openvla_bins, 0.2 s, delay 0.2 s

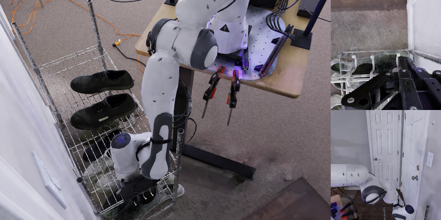R -131 362 1218, 6 75 65, -87 36 -33, 5. Camera 863, 0 -58 -81

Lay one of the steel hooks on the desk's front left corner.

127 106 102 128 128 128 0
